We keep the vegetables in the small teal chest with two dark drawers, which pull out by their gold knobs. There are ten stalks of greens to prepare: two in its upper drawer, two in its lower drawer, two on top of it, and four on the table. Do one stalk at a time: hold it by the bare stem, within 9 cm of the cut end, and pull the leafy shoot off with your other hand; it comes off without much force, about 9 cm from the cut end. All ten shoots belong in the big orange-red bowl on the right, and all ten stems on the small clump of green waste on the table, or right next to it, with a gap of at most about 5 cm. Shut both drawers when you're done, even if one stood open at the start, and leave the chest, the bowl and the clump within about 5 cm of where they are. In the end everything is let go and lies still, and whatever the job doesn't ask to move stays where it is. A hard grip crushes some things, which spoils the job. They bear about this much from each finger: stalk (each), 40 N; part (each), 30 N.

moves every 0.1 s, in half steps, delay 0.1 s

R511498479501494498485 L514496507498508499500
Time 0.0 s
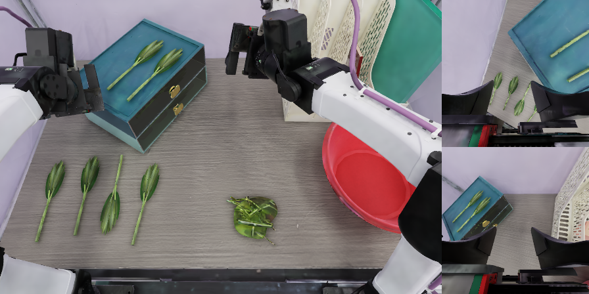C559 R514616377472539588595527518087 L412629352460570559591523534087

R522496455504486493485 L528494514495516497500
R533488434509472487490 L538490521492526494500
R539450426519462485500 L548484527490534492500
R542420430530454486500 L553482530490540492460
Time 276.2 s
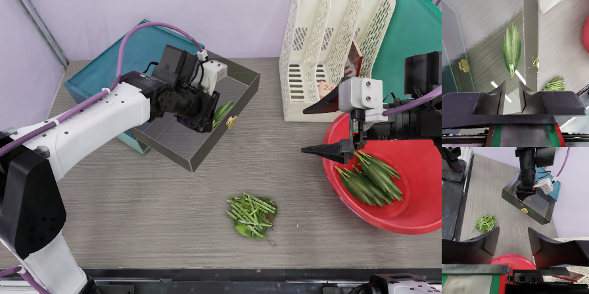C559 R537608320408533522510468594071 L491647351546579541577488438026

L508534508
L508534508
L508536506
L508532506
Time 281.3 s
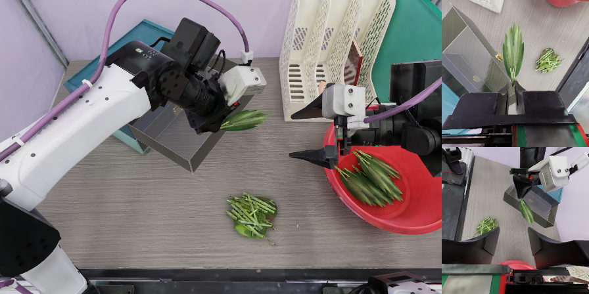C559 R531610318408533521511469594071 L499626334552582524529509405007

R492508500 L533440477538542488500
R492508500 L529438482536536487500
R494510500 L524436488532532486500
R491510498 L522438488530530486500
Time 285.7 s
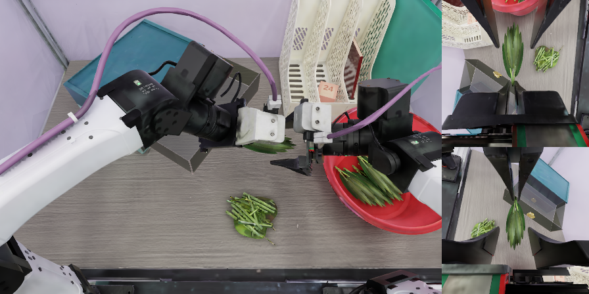C559 R524621320408533521510468594071 L508620323563575520489534407007

R499508511502502500488
R498506509500500500488
R498506509500500500488
R498504509500500500488
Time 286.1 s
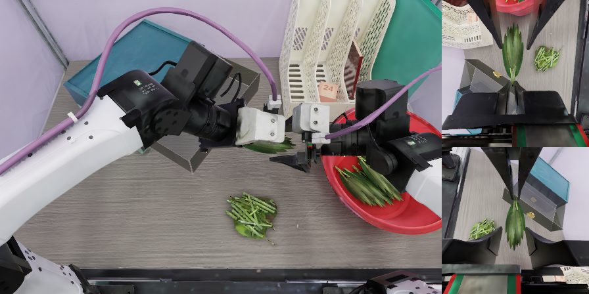C559 R524622321408533522511468594055 L508620323563575520489534407007

R500502506500500500488
R499500504502500500488
R500500502500500500488
R500500500500500500488
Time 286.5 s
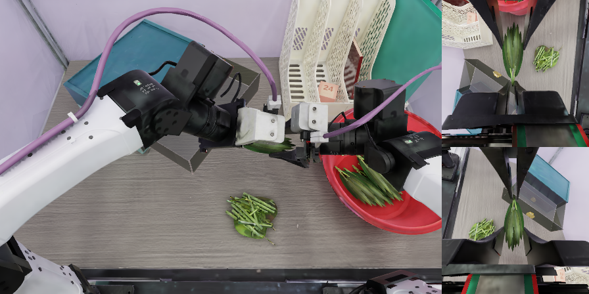C559 R524623321408533522511468594044 L508620322563575520489534406007

R500500500500500500488
R500498500500500500494
R500498500500500500494
R500498500500500500494
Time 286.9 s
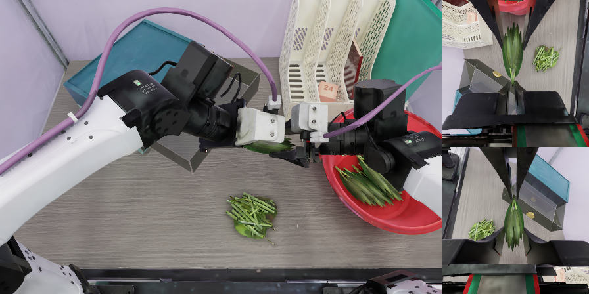C559 R524623321408533522511468594043 L508620322563575520489534406007

R500498500500500500504
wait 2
L500500502500500500524
L500500502500500500524
L500500500500500500519
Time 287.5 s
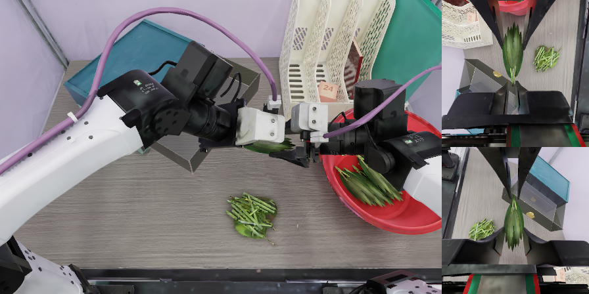C559 R524623321408533522511468594043 L508620323563575520489534406020

hold
L500506498
L498506500
L498504500
R527502501493512496500 L485498498496496501500
R554504501486526493500 L472492497496492501500
R581504500477538489500 L451490492490478502500
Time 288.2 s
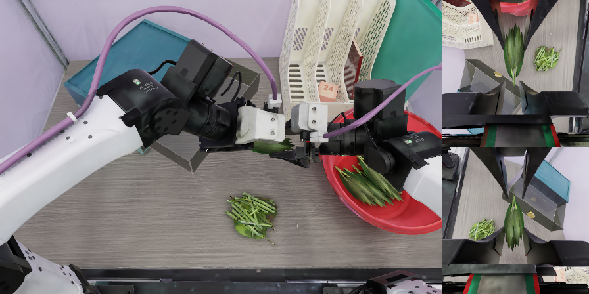C559 R525624321409534522512469594043 L508620323563575520490534406030

R597500498474546488500 L432490490486466501500
R602502495472548488500 L414492487482456502500
R601504493470548487500 L406496480480452503500
R602504495470548487500 L406502478480448503500
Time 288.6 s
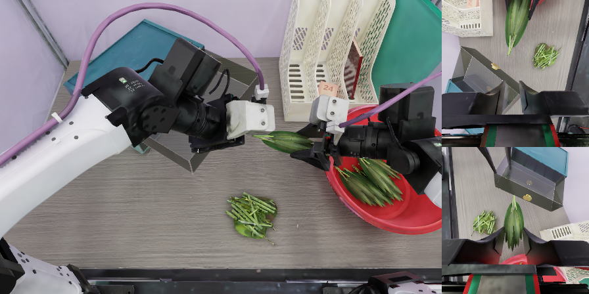C559 R538625322417542536530479593043 L501619323560576524503528404030

R601502493470548487500 L408512478479448505500
R601502491470548487500 L410518477479446505500
R600502489468550487500 L410518479479446505500
R600502487468550487500 L408520480479446505500
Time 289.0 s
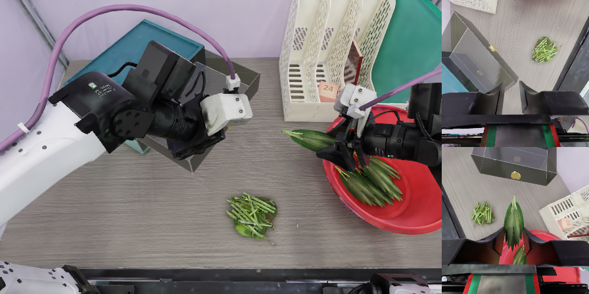C559 R553626322430553548550489586043 L490621321552580531526519405030

R602504487468550487500 L410518477479446505500
R602508487468548487500 L410520477479446505500
R602514487466548486500 L411522475479448505500
R602520487468546487500 L411522475479448505500
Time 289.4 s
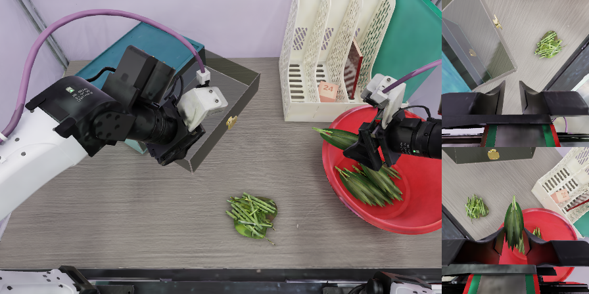C559 R569626322448565555571497570043 L477623320541584535552510415030

R602522487470544489500 L411522475479448505500
R575516487479532491500 L432516476483462504500
R569526489486520495500 L438516474484466504500
R565536490493508498500 L440516474484466504500
